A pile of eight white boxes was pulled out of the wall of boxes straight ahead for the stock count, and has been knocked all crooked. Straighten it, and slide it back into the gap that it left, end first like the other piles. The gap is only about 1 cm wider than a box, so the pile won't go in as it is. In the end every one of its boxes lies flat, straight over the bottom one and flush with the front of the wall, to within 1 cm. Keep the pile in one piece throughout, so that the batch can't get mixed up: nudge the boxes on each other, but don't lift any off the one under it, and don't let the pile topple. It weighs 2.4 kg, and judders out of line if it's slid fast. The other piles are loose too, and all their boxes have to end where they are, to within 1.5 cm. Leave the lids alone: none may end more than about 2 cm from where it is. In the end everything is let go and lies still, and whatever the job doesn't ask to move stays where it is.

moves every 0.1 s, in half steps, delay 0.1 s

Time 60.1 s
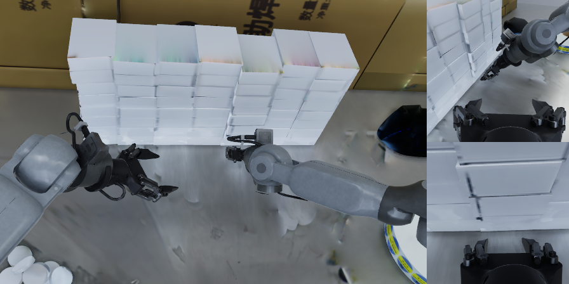C552 R556743435492574567599500512063e632652336 L507694376570557543552500415090e421641263

R499474526
R503496527
R500492530502502500500
R498486530
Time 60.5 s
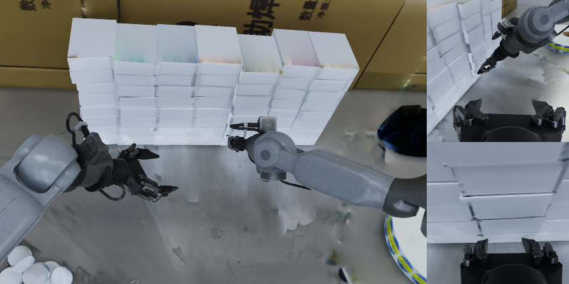C552 R556738438492574567599500512063e633650338 L507694376570557543552500415090e421641263

R500486528
R501488526
R501488524
R502488518
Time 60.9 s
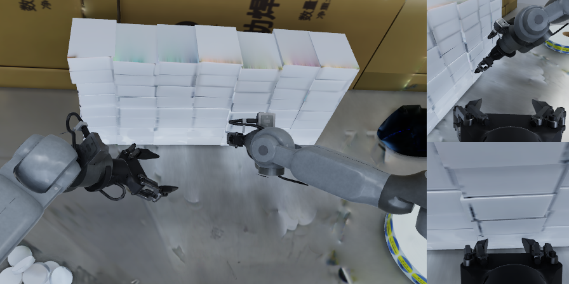C552 R556737441492574567599501511063e631649339 L507694376570557543552500415090e421641263

R502490514
R504492486502500500500
R505492458500500500500
R503462464
